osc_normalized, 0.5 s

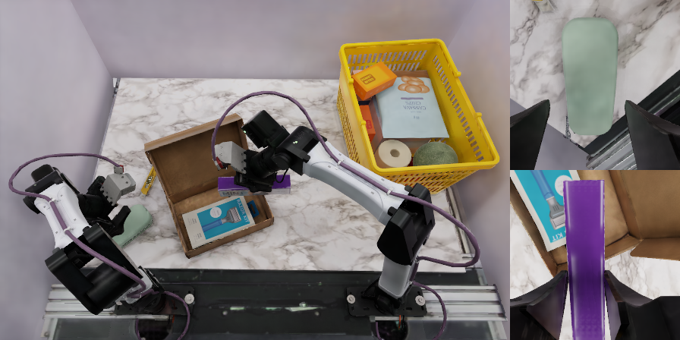R 268 50 184, 8 55 -83, 99 1 10, 37. L 193 419 107, 31 -34 -89, -73 -68 0, 80. Camera -131 38 983, 48 0 -88, 0 -100 0

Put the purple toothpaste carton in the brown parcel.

[0.011, 0.264, -0.089, 0.009, -0.050, 0.260, 0.38, 0.000, 0.000, 0.000, 0.000, 0.000, 0.000, -1.00]
